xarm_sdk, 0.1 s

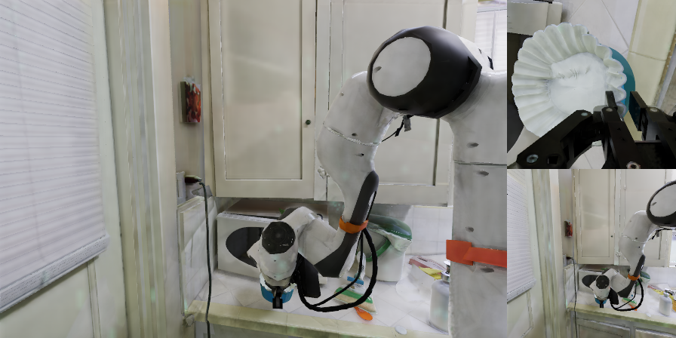R 490 -7 103, 51 -39 -77, -62 45 -64, 17. Camera -78 423 561, 85 -52 -11, -52 -85 0
arm.set_servo_cartesian([490.2, -7.0, 102.7, -140.2, -0.6, -126.3])
arm.set_gripper_position(167)

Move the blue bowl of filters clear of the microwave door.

arm.set_servo_cartesian([483.1, -14.5, 101.5, -140.3, -0.2, -128.3])
arm.set_gripper_position(1)
